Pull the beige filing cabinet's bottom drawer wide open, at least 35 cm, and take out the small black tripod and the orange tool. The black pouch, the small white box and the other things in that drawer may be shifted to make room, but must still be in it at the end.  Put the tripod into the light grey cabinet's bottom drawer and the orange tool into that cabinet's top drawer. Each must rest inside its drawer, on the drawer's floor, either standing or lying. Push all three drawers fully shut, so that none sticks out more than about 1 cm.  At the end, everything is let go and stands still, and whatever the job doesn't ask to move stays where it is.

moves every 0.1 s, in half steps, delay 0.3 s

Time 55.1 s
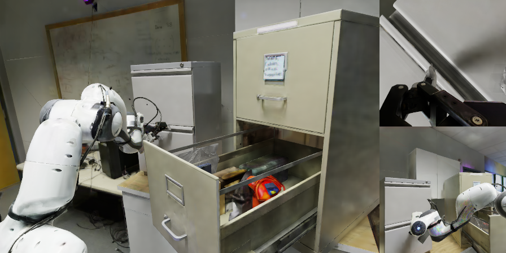C514 R465584563573527563440569540080e423531410

R485454463498500490500
R486418446493502480500
R491390433489504469500
R506360440486506460500
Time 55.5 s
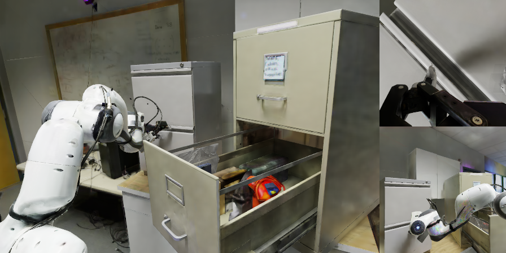C514 R465581564572526564440569540080e422530409

R518346451484508454500
R526342463483510452500
R530344474483512452500
R530346480482514454500
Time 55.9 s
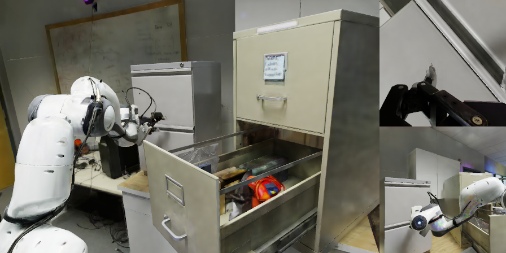C514 R462564558575517564450578537080e419525403

R530344486484514456500
R525342487483516458500
R523340486485516459500
R519338480484518461500
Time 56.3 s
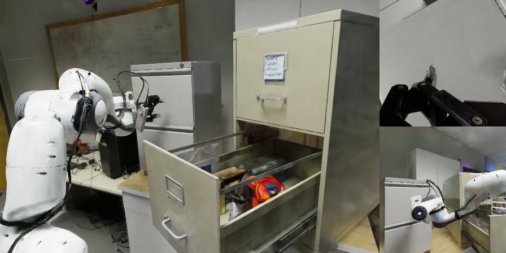C514 R465542554579505561470590532080e417522398

R518340477486520462500
R526340480487522464500
R532342485487522464500
R555366503488520471500
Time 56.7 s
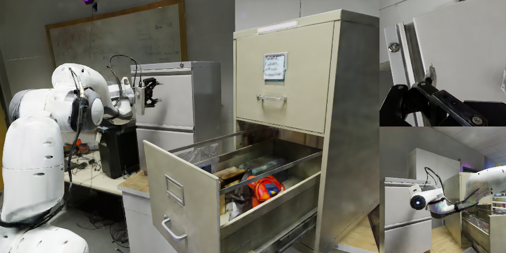C514 R466519551582493557489595528080e415521396

R576390521490518478500
R566434528493514486500
R548468531495510491500
R526490530495506496500
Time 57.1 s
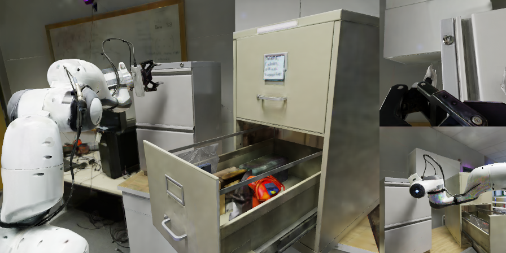C514 R469499548584484552504597524080e415521396

R516496524
R510492517
R510490513
R509492510
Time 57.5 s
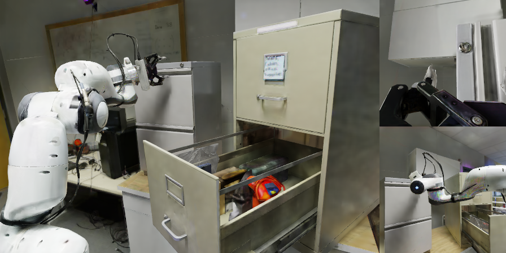C514 R475494550585481549509597522080e417524401

R508494506
R506496502
hold
hold
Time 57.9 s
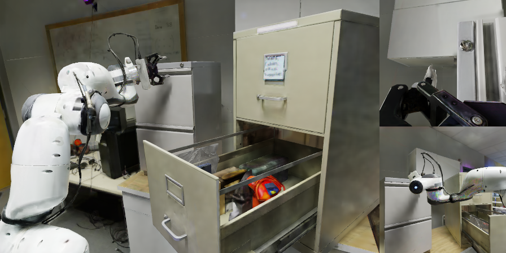C514 R476493552585481549510597521080e417525403

R500502496
R500504496
R500504494
R500504494
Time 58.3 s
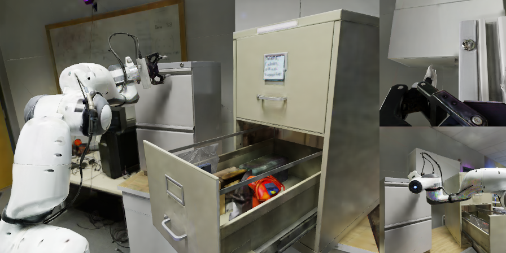C514 R476493553585481548510597521080e418526404

R500502494
R500502496
R500502496
R500502496
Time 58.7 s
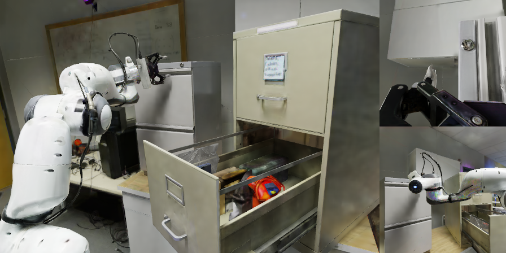C514 R476493553586481548510597521080e418526404

R514498502
R527498507
R534496512
R529496514
R526496520
R524496525
R524496525
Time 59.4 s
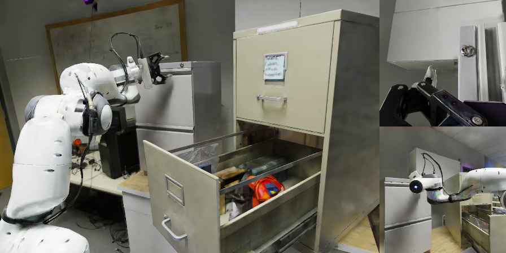C514 R479493552587481546510597520080e418526405

R525494528502494501500
R525494528502494501500
R525494528500494500500
R522496526500494500500
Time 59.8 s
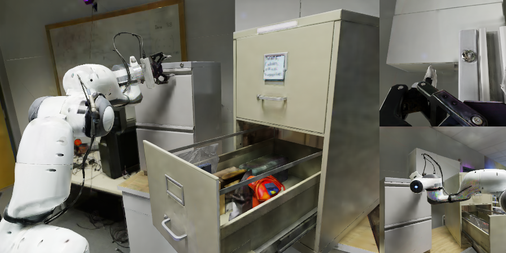C514 R482493552587481546510597521080e419527406

R516496524500494500500
R511496520500494500500
R508496518500494500500
R506496518500494500500
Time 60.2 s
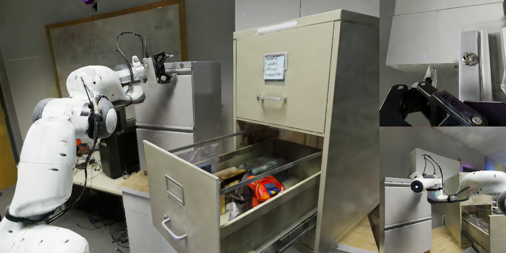C514 R485492554587481545510597521080e420529408

R504498517500494500500
R505500513
R504500510
R502500505
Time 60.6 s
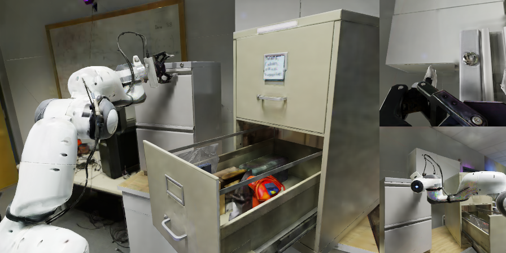C514 R485492555586481546510597521080e421529409

hold
hold
hold
hold
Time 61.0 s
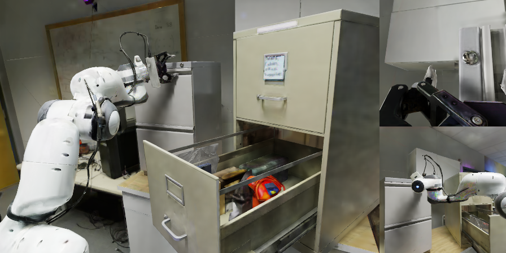C514 R486492556586481548510597521080e421530410

hold
hold
hold
hold
hold
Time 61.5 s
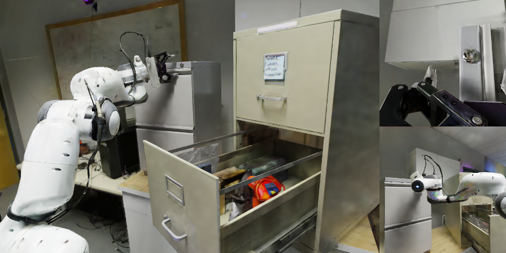C514 R485492556586481548510597521080e421530410

R502490496
R499478497
R499468497
R501462498
R496442494
R493416486
R480412459
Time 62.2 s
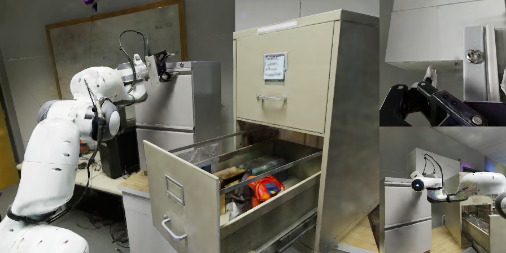C514 R486491556586482548509598520080e421531410

R466408432507498494500
R464406426508498492500
R450408401508498490500
R441408382508500490500
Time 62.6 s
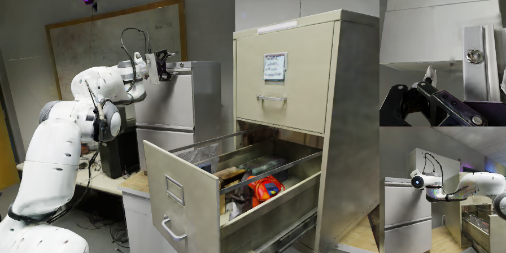C514 R486491556587486548506598517080e421530410

R446408391511500489500
R453408405513500490500
R449408399515500489500
R442408385515500489500
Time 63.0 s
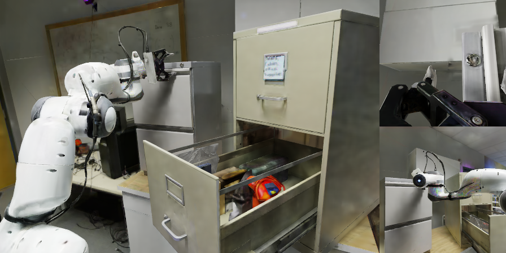C514 R483491551587488549505599515080e420527405

R447408393515500489500
R440408380515500489500
R448408396515500489500
R445408388517500490500
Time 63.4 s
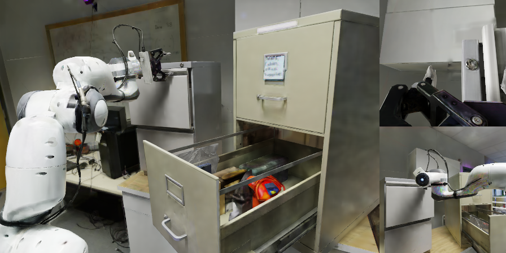C514 R480491544586488549505599514080e417521396

R452408402517502490500
R447408389517502490500
R452408402516502492500
R445408388516502492500
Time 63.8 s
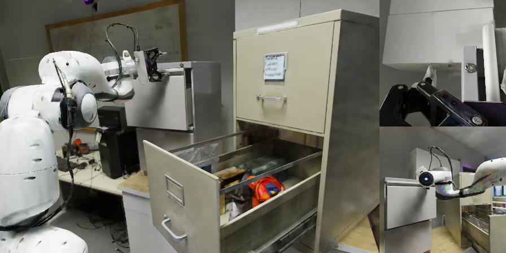C514 R476491536586488550505599514080e414517388

R452408402517500490500
R446408391517500490500
R440408378517500490500
R446408391519500491500
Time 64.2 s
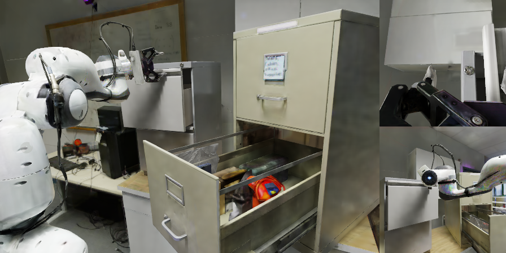C514 R473491531586489549505599514080e412515381

R442408380519500491500
R450408397519502491500
R446408391519502491500
R440408380519502491500
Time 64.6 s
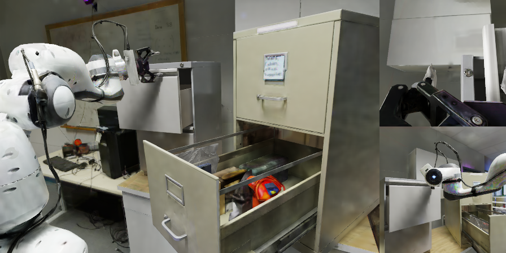C514 R469491522586489550505599513080e408513372

R448408392519502491500
R442408380519502491500
R450408397519502491500
R445408388519502491500
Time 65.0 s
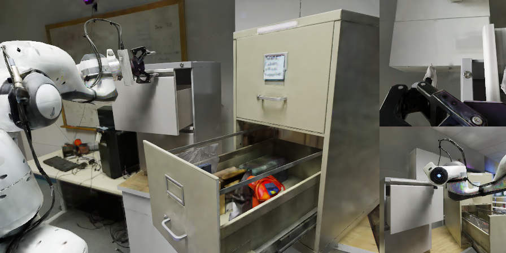C514 R466491514586489550505599513080e405513365

R440408378519502491500
R446408391517502490500
R440408380517502490500
R449408399518502488500
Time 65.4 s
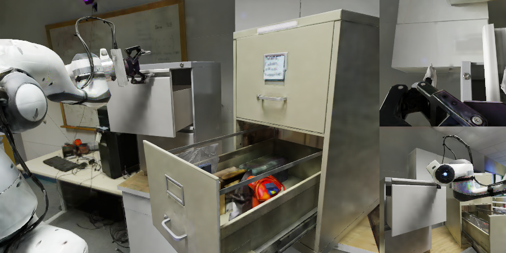C514 R462491507586489550505599514080e402513357

R446408391518502488500
R440408380516502487500
R447408393517502490500
R441408382515502489500
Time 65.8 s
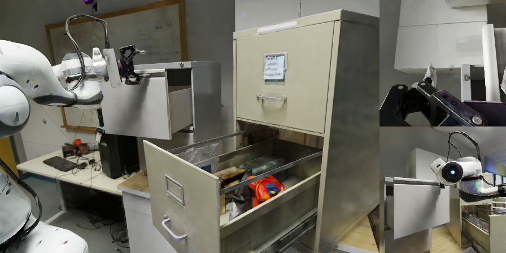C514 R458491499586489550505599514080e399514349

R449408399515502489500
R446408391515502489500
R453438409515502489500
R463468428518502488500e489522437
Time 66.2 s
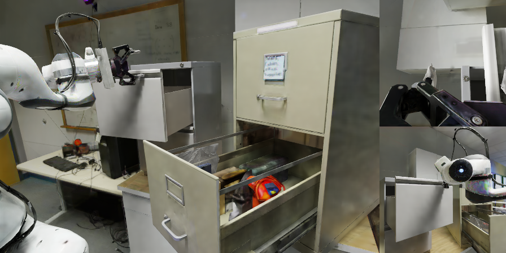C514 R455491492586489550505599514080e396516342

R471496445517502490500e493518449
R476504458516502492500
R483516458513502495500
R494530456512504496500
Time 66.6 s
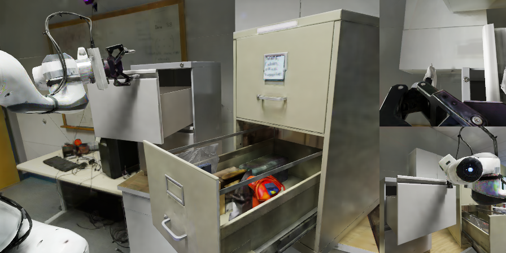C514 R450491485586486550507599515080e394518335

R492526436510504498500
R485516416509504499500
R494516396513508505500
R509524380516514513500
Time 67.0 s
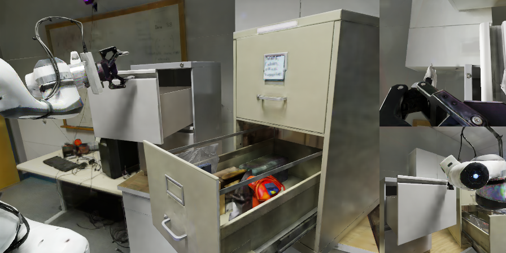C514 R446493482585483550509598517080e393520331

R521534383516518518500
R544546399519524523500
R565556417520526526500
R583562435523530529500
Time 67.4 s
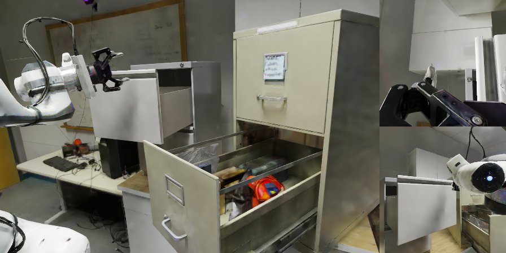C514 R444494470587483546507597521080e392523323

R595564449526530532500
R605562457527532533500
R607560462527532533500
R607558467526532532500
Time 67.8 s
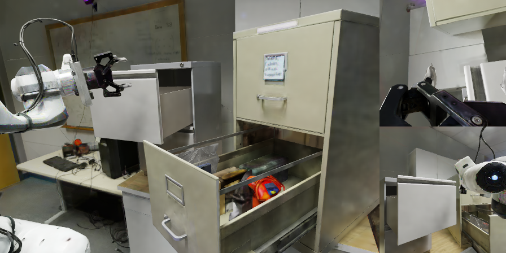C514 R452501461593491535499596528080e390526320

R604554470526532532500
R603550471527530533500
R602548473527530533500
R602548473527530533500
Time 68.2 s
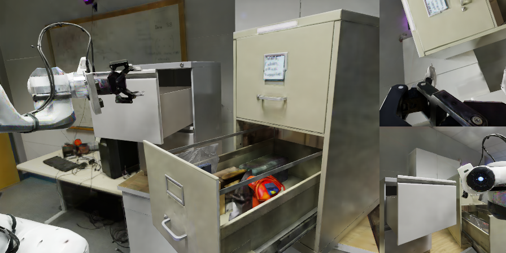C514 R464509457597501523491593537080e389524323

R602548473527532533500
R600548472526532532500
R600550472526532532500
R600550472526530532500
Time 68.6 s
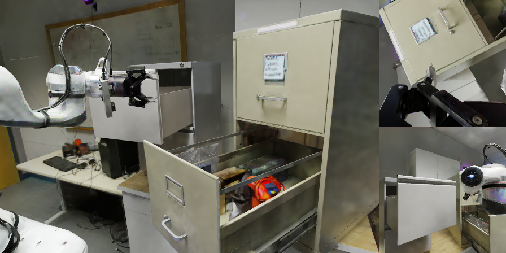C514 R478517453598516510481585549080e391521329

R598550472525530534500
R598550472525532534500
R598548474526532532500
R597548475526536532500
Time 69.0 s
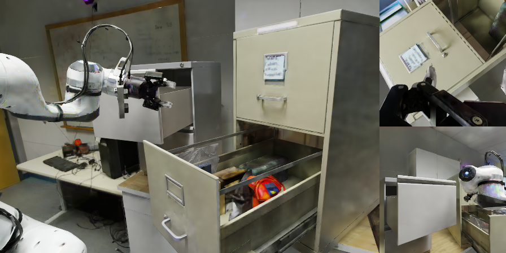C514 R492524450595530501475577559080e394518335

R597550475526538532500
R597550475523540533500
R597550475523542533500
R595550475522546535500
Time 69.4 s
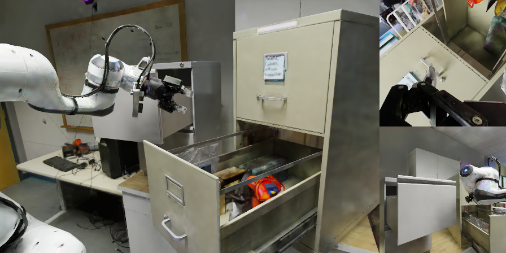C514 R504531446589546493472566570080e399515342

R595550475520548534500
R594548476520550534500
R594548478518552534500
R591548479518554536500
